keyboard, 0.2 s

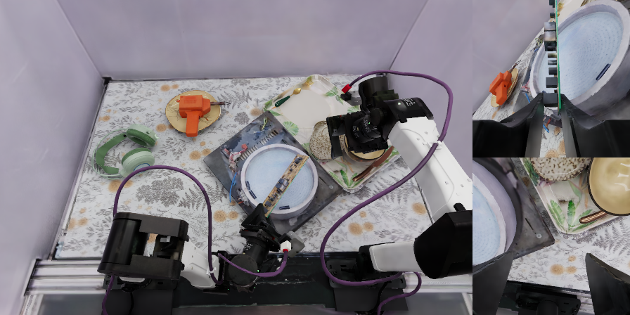R 290 667 417, -6 91 41, 99 0 16, 84. L 55 712 266, 43 -1 90, 67 67 -31, 17. Camera 847, -2 86 51, 100 2 0

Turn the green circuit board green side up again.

L> d11 r1 s3 k9 l21 x17
